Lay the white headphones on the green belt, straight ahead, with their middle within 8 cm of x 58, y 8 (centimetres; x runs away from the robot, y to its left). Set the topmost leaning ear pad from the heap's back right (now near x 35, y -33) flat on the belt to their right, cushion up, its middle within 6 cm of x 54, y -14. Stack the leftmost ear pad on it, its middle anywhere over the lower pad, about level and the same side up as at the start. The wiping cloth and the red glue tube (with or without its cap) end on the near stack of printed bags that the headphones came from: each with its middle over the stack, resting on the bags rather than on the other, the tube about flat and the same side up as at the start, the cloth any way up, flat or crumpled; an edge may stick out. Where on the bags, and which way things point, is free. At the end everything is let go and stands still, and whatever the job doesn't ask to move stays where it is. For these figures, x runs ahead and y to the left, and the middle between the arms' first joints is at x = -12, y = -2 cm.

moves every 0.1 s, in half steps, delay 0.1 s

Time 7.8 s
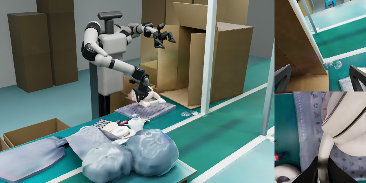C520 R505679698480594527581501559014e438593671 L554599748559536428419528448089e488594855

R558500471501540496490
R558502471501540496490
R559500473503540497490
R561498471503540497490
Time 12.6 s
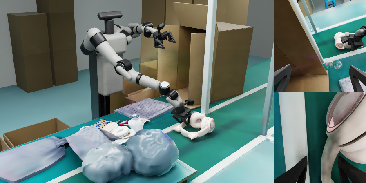C520 R570699660533593516564490424047e480621696 L554599748559536428419528448089e488594855

hold
R494484497
R488468492
R481444470
R475430459494506500500
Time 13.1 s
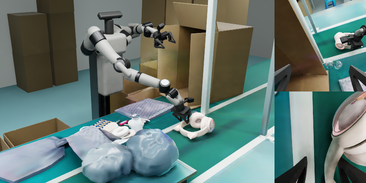C520 R569694662532593518565493424047e475616691 L554599748559536428419528448089e488594855

R464414462494504500500
R457402470494500500500e422480438
R436434478493498505509e419490444
R422476494493498510509
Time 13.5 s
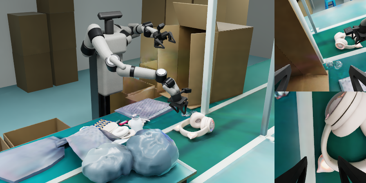C520 R562676657532593514565489425051e464611681 L554599748559536428419528448089e488594855

R420500509495496514505
R421506513495496514509
R427500513492494512509
R427504515492494512505
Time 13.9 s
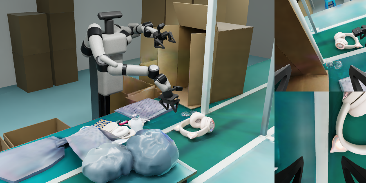C520 R547677661523597512569492428063e451609674 L554599748559536428419528448089e488594855

R423506514492496512510
R423506514492496512509
R426504514492496512505
R429504514492496512509
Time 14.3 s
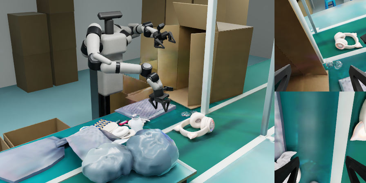C520 R533678664515599508572495430072e442606671 L554599748559536428419528448089e488594855

R429504517492494512509
R434504514493494510505
R456502507495498506500
R465500503496498504509
